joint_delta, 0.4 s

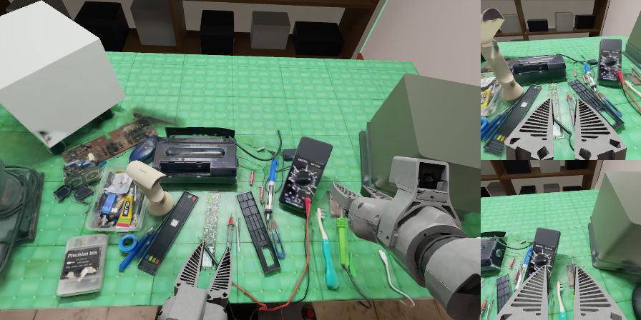R joints 53 -39 -153 -126 153 13 -45, 622 -206 179, 66 -9 -74, -14 -99 0, 50. L joints 94 10 16 -147 -38 74 38, 520 68 99, 83 -18 -53, -20 -98 1, 43. Camera 416 44 620, 53 -5 -85, -2 -100 5

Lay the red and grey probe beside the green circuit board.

R500500500500500500500501 L593673343411391423369517
